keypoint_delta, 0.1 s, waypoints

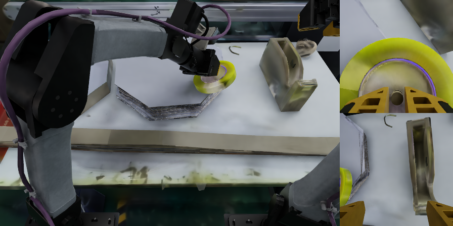R 340 285 467, -15 84 52, 98 19 -1, 59. L 120 424 478, 66 68 32, 71 -42 -56, 11. Camera 551, 0 80 61, 100 0 0

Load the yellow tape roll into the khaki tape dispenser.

R469506503492492501481502497 L481472503512473519529466507
